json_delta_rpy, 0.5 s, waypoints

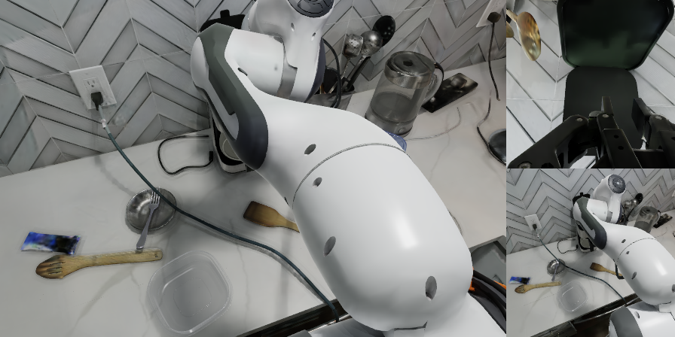R 748 31 370, 69 16 -71, -21 98 1, 25. Camera 99 126 801, 61 -12 -78, -18 -98 1

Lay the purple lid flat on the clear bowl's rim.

{"arm": {"position": {"x": -40.6, "y": -7.6, "z": -8.2}, "rotation": {"roll": -1.1, "pitch": 3.1, "yaw": 0.7}}}
